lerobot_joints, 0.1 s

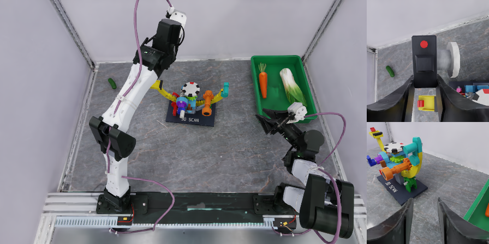R joints -14 65 11 70 -53 12, 295 -234 202, 75 64 15, 65 -76 0, 33. L joints -28 115 130 -45 -29 6, 497 124 337, 90 5 -44, -11 -94 -33, 28. Camera -149 24 948, 48 4 -88, 1 -100 -4
{"right_j1.pos": -14.0, "right_j2.pos": 65.2, "right_j3.pos": 10.7, "right_j4.pos": 69.6, "right_j5.pos": -53.4, "right_j6.pos": 12.0, "right_grip.pos": 40, "left_j1.pos": -28.3, "left_j2.pos": 114.8, "left_j3.pos": 130.0, "left_j4.pos": -45.2, "left_j5.pos": -29.0, "left_j6.pos": 5.8, "left_grip.pos": 34}

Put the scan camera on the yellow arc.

{"right_j1.pos": -14.0, "right_j2.pos": 65.2, "right_j3.pos": 10.7, "right_j4.pos": 69.6, "right_j5.pos": -53.4, "right_j6.pos": 12.0, "right_grip.pos": 40, "left_j1.pos": -30.0, "left_j2.pos": 111.6, "left_j3.pos": 126.7, "left_j4.pos": -52.8, "left_j5.pos": -35.5, "left_j6.pos": 1.4, "left_grip.pos": 15}
